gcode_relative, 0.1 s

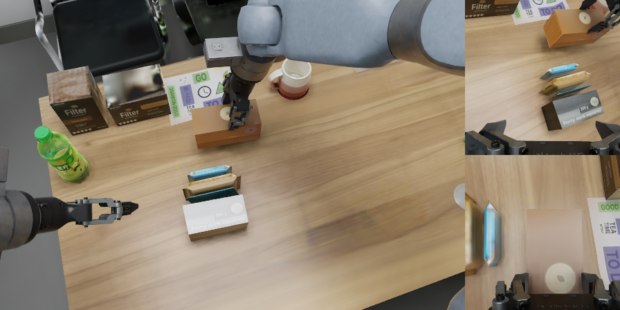R 570 -78 115, 5 22 -98, 99 -11 3, 59. L 387 179 246, 23 -49 -84, -39 -84 38, 103. Camera 119 51 899, 41 -13 -90, -30 -96 0

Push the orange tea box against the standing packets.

T1 G91 G1 X1.5 Y6.2 Z-1.9 A-0.1 B-0.1 C-0.3 S45.3
